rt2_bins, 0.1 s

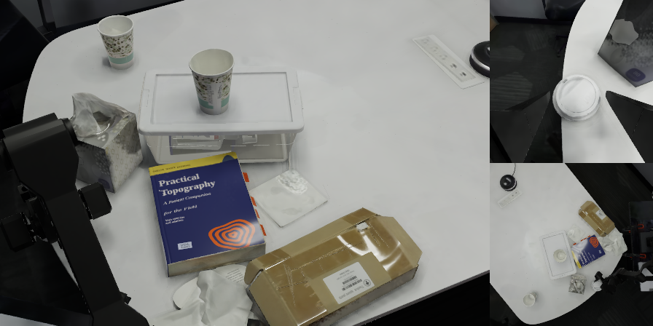R 353 312 38, 52 45 -72, 66 -75 1, 86. Camera -247 -179 922, 67 14 -73, 20 -98 0

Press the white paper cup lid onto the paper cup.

0 128 129 127 128 128 128 0
